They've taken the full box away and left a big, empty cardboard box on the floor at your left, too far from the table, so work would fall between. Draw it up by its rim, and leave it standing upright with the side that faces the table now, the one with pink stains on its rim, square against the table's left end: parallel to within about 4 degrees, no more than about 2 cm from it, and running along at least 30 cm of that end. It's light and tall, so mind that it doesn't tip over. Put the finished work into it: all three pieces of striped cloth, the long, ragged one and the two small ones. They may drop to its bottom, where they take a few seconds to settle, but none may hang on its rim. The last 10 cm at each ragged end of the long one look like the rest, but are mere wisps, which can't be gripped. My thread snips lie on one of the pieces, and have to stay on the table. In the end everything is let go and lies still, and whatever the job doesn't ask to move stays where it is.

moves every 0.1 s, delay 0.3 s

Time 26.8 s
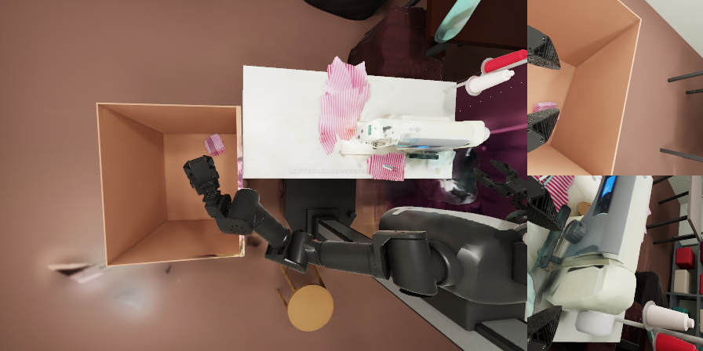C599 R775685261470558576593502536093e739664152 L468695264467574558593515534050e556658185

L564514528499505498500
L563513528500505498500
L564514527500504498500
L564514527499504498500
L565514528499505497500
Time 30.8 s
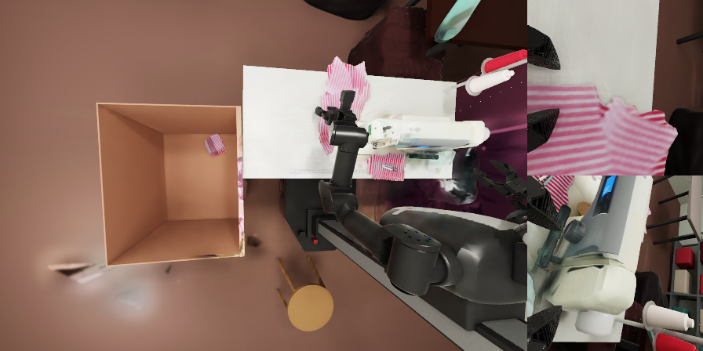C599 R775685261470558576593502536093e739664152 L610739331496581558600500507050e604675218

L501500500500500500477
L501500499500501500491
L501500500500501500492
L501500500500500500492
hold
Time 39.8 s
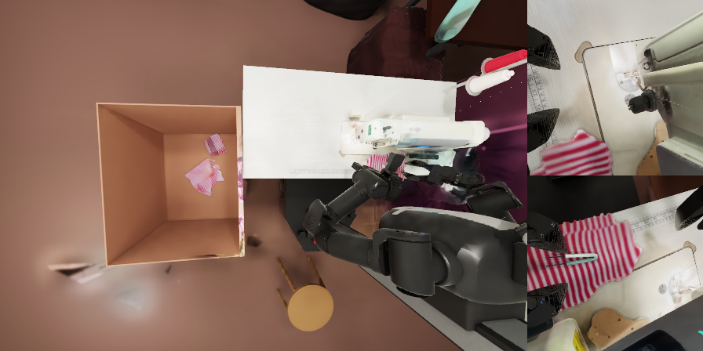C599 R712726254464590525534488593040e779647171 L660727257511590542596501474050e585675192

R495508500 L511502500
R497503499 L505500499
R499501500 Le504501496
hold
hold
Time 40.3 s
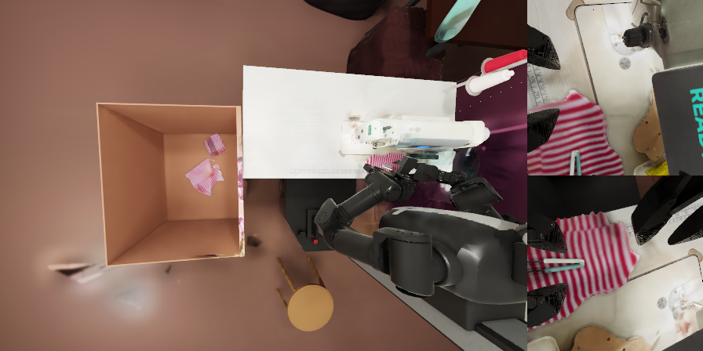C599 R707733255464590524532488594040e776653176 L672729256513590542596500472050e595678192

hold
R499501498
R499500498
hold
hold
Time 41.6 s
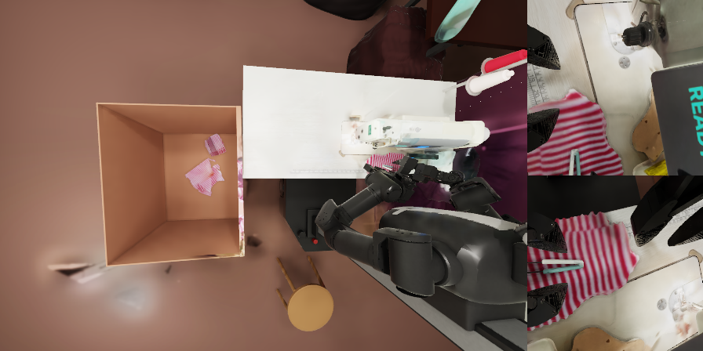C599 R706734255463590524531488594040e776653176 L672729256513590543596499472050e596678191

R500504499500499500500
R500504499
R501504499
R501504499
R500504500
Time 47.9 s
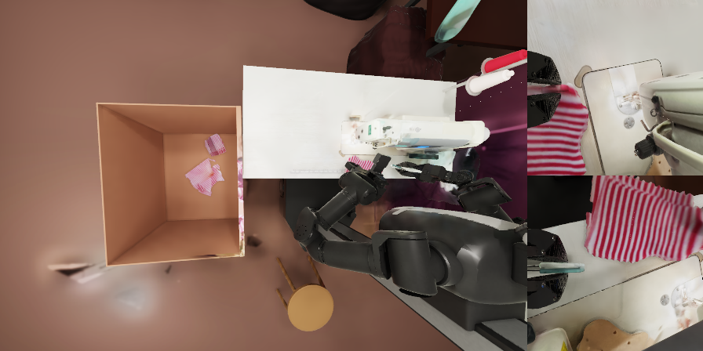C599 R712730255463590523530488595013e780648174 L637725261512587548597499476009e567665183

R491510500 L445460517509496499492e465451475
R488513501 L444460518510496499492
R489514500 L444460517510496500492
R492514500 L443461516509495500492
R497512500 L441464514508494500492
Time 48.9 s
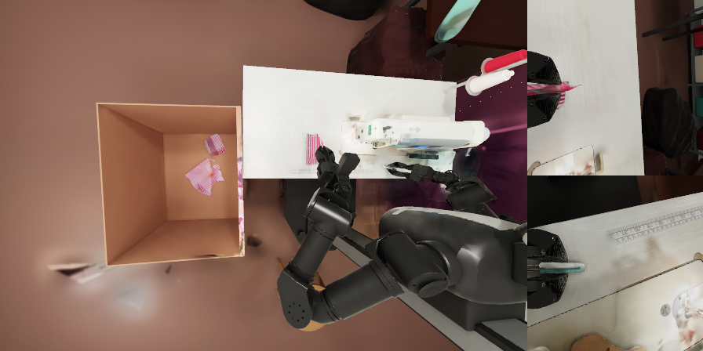C599 R705738254462590523530489595013e775654176 L582688275508568573599500489009e549630154

R501501500500500500520 L430491494501492503492
R501501500500500499516 L429493493500492504492
R502495499500500499512 L429494492499492504492
R501489498500500500505 L429494492499492503492e501499498
R504478497 L429494492500492503492e500501501
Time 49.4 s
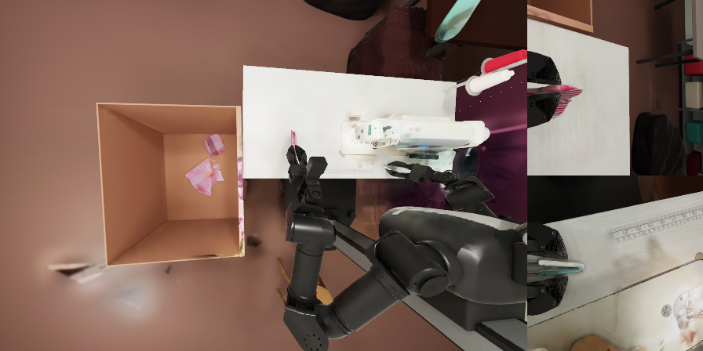C599 R706739255463590523530488595031e776653176 L548682273497565576600504501009e554625145

R507470496500501500500 L430493493500492503492
R518463495501506502507 L431494492500492503492
R528461491501510503507 L431493493500493503492
R537461490501512503513 L432495492499493503492
R539461490501514504510 L432496492499493503492
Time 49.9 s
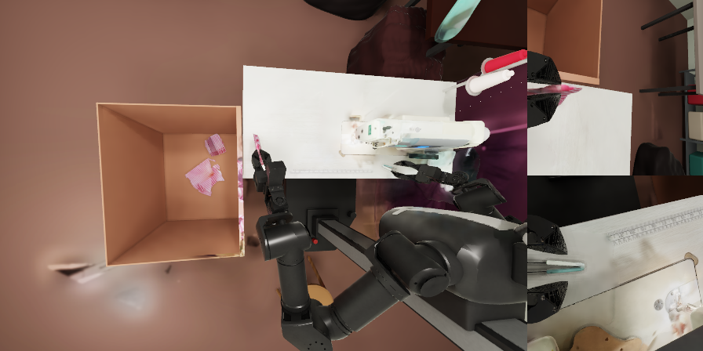C599 R708726253461589525534489594037e777649170 L514679268484566574599509514009e553623146

R543464492502515506518 L435502492498493502492e489502518
R546466495503515507514 L437507492497492502492e488504521
R552470497503517507523 L443515494497492501492
R553471500504518508518 L445521493496493500492
R552475501503517508525 L449526492495493500492
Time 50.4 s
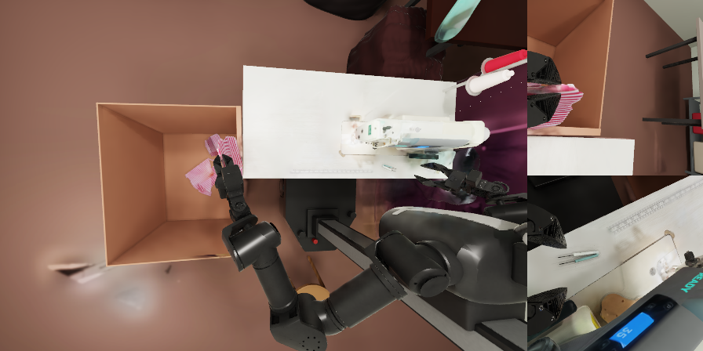C599 R726706250458583536555492583058e771640149 L480680262472567569596514525009e547622153

R549477502503516508517 L452526493495493500492
R536482504503512505515e482510497 L468520495496495500540
R524489503503508503509 L479512496497496500540
R510495501502503502500 L490505498499498500535
R505499500 L497501500500500500517
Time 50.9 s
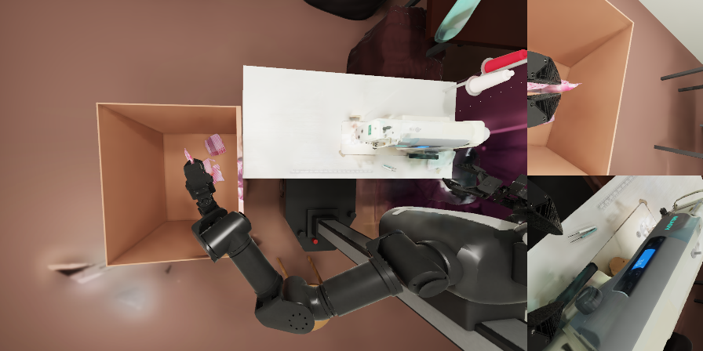C599 R748694251458575551576498565088e756640136 L456691258464572560592517535015e540621165

L500501500500500500506
hold
hold
hold
hold
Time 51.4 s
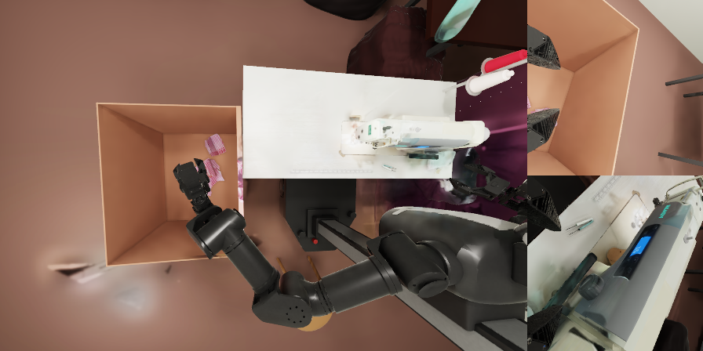C599 R751692251458573554578498563093e754642136 L453692258463572559592517536050e539621168

hold
hold
hold
hold
hold
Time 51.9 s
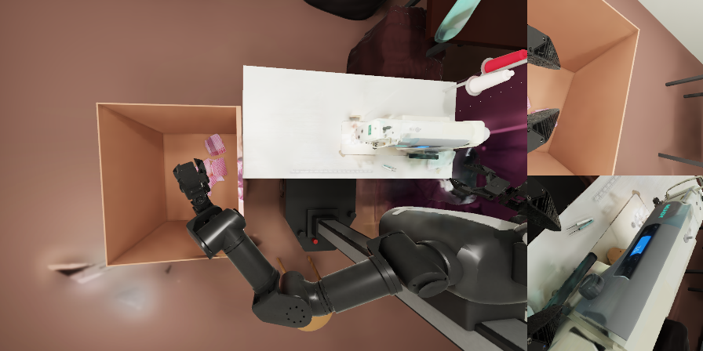C599 R751692251458573554578498563093e754642136 L453692258463572558592517536050e539621168

hold
hold
hold
hold
hold
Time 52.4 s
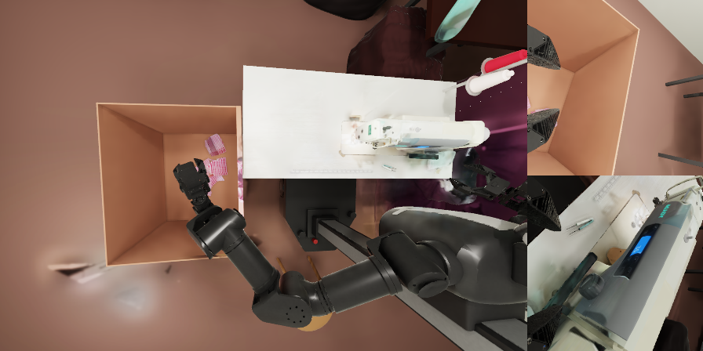C599 R751692251458573554578498563093e754642136 L453692258463572558592517536050e539621168

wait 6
L512498499500502499500
L523497498501504498500
L542494497503507497513
L558492495504510496513
L566491494504511495518
L566491493504510495512
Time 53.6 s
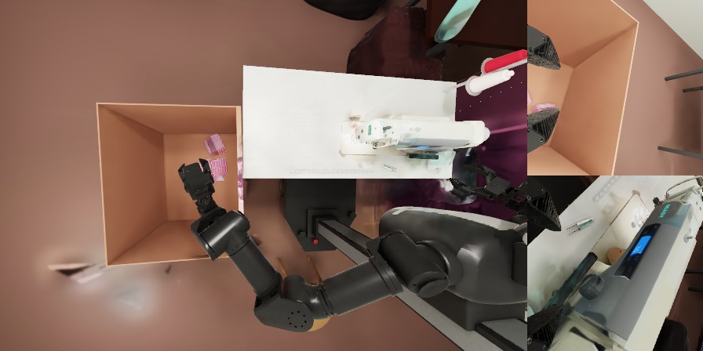C599 R751692251458573554578498563093e754642136 L463691258468572562594514531053e542622162

L566490494504511496517e524507467
L566491494504511496512e525508470
L562490495504510496516
L559491495504510496511
L542493496503507497510
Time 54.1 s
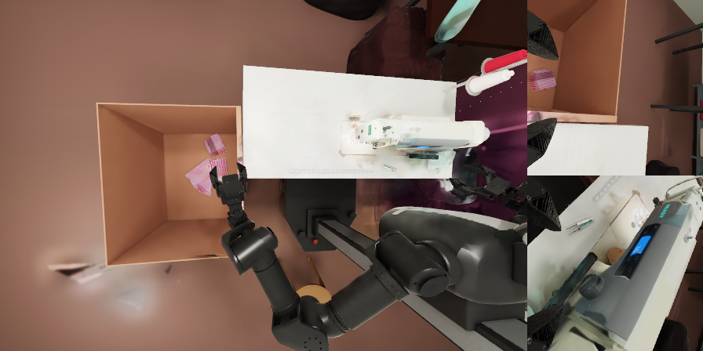C599 R751692251458573554578498563093e754642136 L497687256487569571599505513079e553623146

L527497497501504498505
L513499498
L504500499
hold
hold
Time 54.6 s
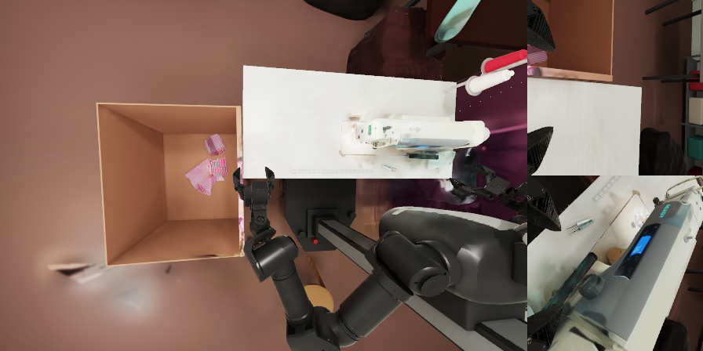C599 R751692251458573554578498563093e754642136 L516684255498566575600500503092e560624138

hold
hold
hold
hold
hold
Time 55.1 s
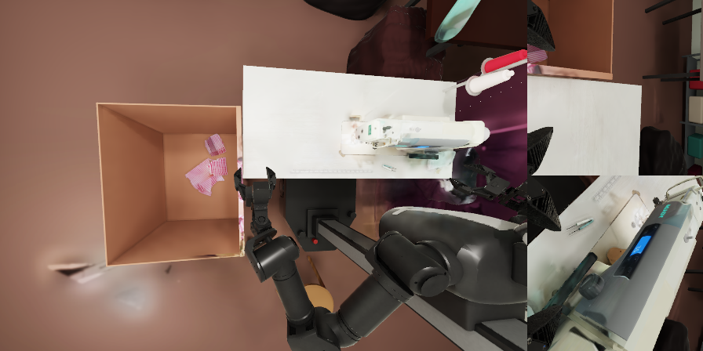C599 R751692251458573554578498563093e754642136 L517684255498566575600500503092e561624138

hold
hold
hold
hold
hold
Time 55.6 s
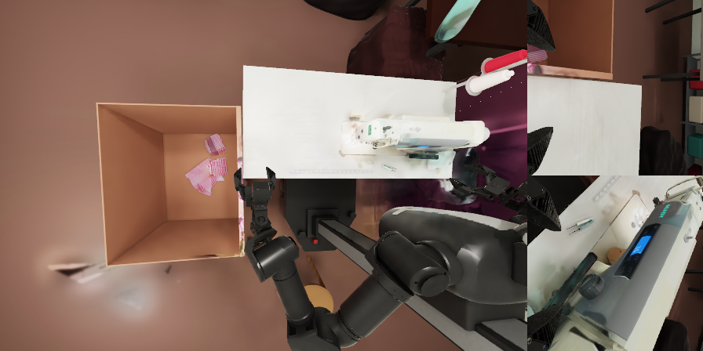C599 R751692251458573554578498563093e754642136 L516684255498566575600500503092e561624138

hold
hold
hold
hold
hold
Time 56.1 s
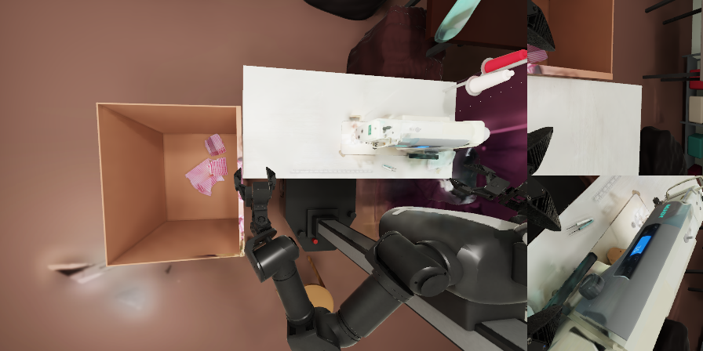C599 R751692251458573554578498563093e754642136 L516684255498566575600500503092e561624138

done
